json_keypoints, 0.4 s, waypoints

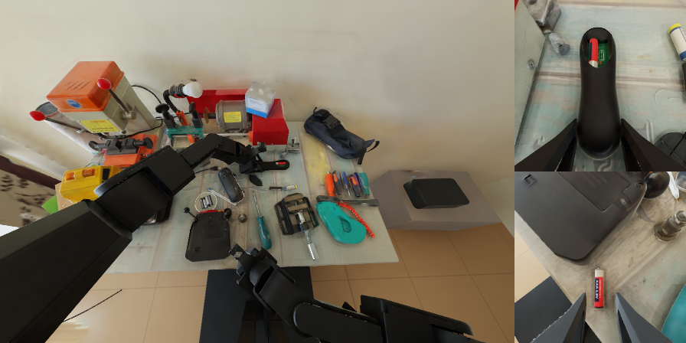R 232 57 34, 39 48 -79, 78 -63 0, 28. L 571 6 13, 7 -70 -71, -100 -9 -1, 42. Base. Camera 216 25 594, 49 -1 -87, 0 -100 1
{"right": {"points": [186.1, -0.5, 128.8, 213.6, 72.3, 34.3, 251.3, 42.0, 34.2]}, "left": {"points": [563.3, 89.7, 98.6, 540.5, 3.1, 13.0, 602.0, 8.4, 13.5]}, "base": [0.0, 0.0, 0.000]}

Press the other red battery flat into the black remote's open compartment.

{"right": {"points": [180.3, 0.3, 115.4, 209.1, 72.8, 21.0, 247.0, 42.2, 21.6]}, "left": {"points": [561.3, 90.2, 96.4, 541.8, 4.7, 10.1, 596.3, 9.8, 10.1]}, "base": [-0.2, 0.0, -0.001]}
